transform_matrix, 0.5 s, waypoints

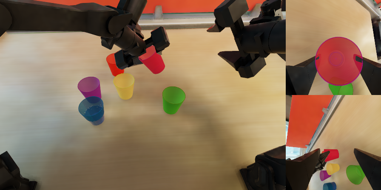R 295 -218 246, 80 29 -53, -30 -57 -76, 73. L 383 -51 138, 42 -52 -74, -8 -83 55, 67. Camera -55 -1 465, 63 -3 -77, -5 -100 0
right matrix: 0.524 -0.304 0.795 0.295 -0.767 -0.574 0.287 -0.218 0.369 -0.761 -0.534 0.246; gripper: 0.073
left matrix: 0.906 -0.078 0.416 0.383 0.169 -0.834 -0.525 -0.051 0.388 0.546 -0.742 0.138; gripper: 0.067

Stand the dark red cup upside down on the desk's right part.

right matrix: 0.499 -0.317 0.807 0.288 -0.853 -0.342 0.394 -0.204 0.151 -0.885 -0.441 0.240; gripper: 0.071
left matrix: 0.896 0.104 0.432 0.368 0.405 -0.591 -0.698 -0.056 0.183 0.800 -0.572 0.154; gripper: 0.057
